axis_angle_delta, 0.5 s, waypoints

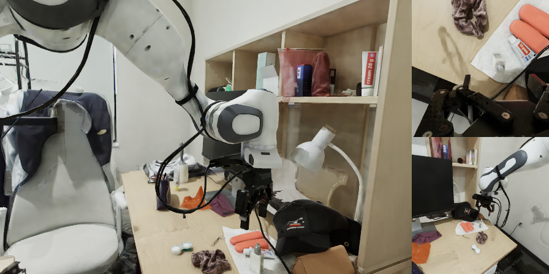R 676 -68 146, -1 0 -100, 96 27 -1, 88. Camera 235 -495 460, 55 83 -14, 84 -55 2

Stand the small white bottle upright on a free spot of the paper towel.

position: 0.2 0.0 -0.1; rotation: -0.09 0.39 -0.92 0.1
